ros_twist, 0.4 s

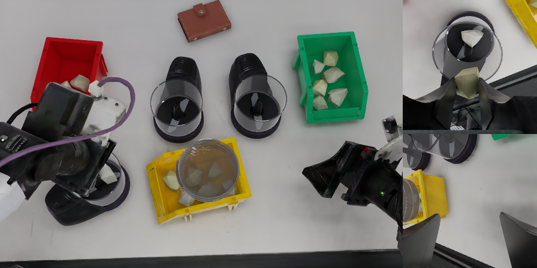R 218 -212 105, 70 44 -56, 6 -82 -56, 85. L 207 215 133, 29 -12 -95, -49 -87 -4, 32. Camera -1 13 868, 36 0 -93, -1 -100 0

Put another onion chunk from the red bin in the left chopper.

right_twist: {linear: {x: 0.000, y: 0.000, z: 0.000}, angular: {x: 0.00, y: 0.00, z: 0.00}}
right_gripper: {position: 0.085}
left_twist: {linear: {x: -0.003, y: 0.000, z: -0.062}, angular: {x: 0.12, y: 0.28, z: 0.00}}
left_gripper: {position: 0.027}
